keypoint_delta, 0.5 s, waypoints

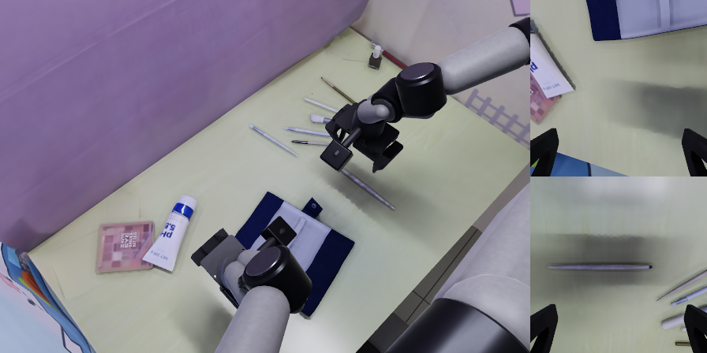R 185 739 488, -1 100 0, -72 -1 69, 89. L -58 733 236, -21 95 23, 68 31 -66, 89. Camera 889, 0 86 51, 100 0 0

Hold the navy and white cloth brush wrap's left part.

R502501498 L505536499544491499539517503
